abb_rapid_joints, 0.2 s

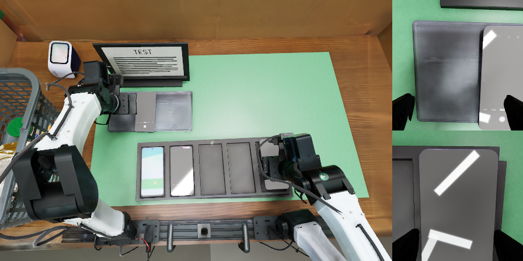R joints 9 53 34 -54 2 7, 191 -224 90, 33 1 -94, 3 -100 0, 75. L joints 6 105 74 -40 2 4, 409 285 84, 33 0 -94, 0 -100 -1, 93. Camera 66 32 791, 33 -1 -94, -3 -100 0
T_ROB_R: MoveAbsJ [9.4,52.9,34.3,-54.4,1.8,6.9], vmax, fine, tool0;
T_ROB_R: g_MoveTo 75.4;
T_ROB_L: MoveAbsJ [6.5,105.1,74.0,-40.1,1.7,4.2], vmax, fine, tool0;
T_ROB_L: g_MoveTo 93.5;

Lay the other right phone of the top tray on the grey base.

T_ROB_R: MoveAbsJ [10.4,53.5,34.9,-54.3,2.3,7.6], vmax, fine, tool0;
T_ROB_R: g_MoveTo 64.1;
T_ROB_L: g_MoveTo 94.7;
